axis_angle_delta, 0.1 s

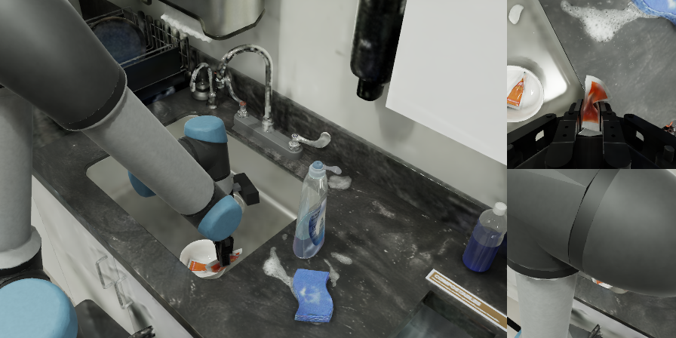R 388 44 51, -11 -23 -97, -42 -87 26, 17. Camera -64 -488 903, 54 52 -66, 70 -71 0

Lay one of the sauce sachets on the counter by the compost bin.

position: -0.7 -1.6 1.6; rotation: -0.45 0.28 0.85 0.2; gripper: 0.0
